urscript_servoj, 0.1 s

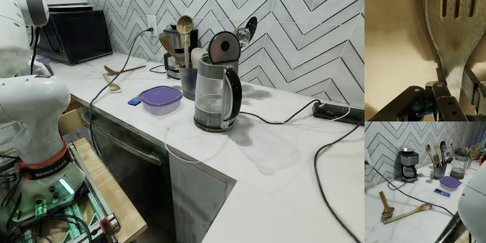R joints 68 37 13 -112 -30 144 134, 580 -110 -173, -6 -13 -99, 86 -52 2, 25. Camera -599 -59 403, 63 -53 -57, -66 -75 -2
servoj([1.1913, 0.6505, 0.2199, -1.9595, -0.5270, 2.5082, 2.3463])
rq_move(184)

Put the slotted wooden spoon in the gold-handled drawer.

servoj([1.2017, 0.6810, 0.2228, -1.9168, -0.5306, 2.4675, 2.3339])
rq_move(255)
